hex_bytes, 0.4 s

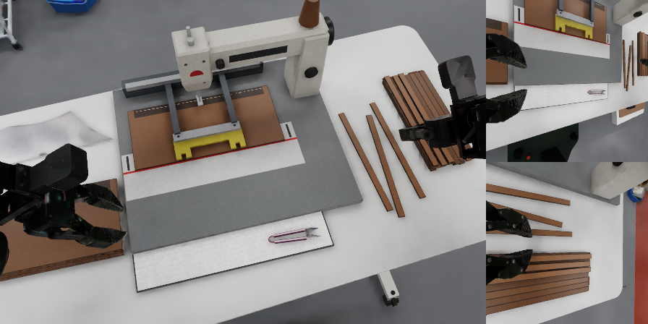R 372 789 497, -14 85 51, 96 0 28, 23. L -215 697 252, 52 84 12, 23 0 -97, 40. Camera 834, 0 88 47, 100 0 0

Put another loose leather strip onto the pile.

7B77787E2800800800BDC800800800800800800920
